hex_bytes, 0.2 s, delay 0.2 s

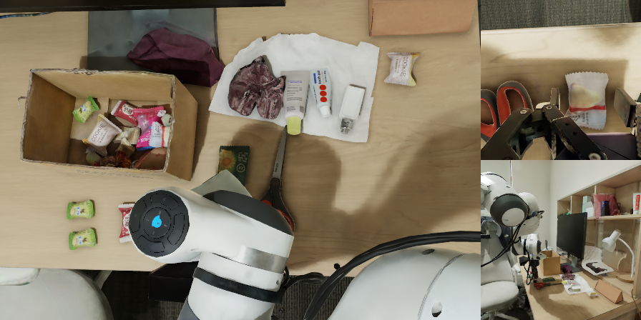R -166 856 29, -1 100 0, -100 -1 7, 60. Camera 868, -15 97 17, 99 15 0

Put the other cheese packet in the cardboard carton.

7FD8047FE800800800561
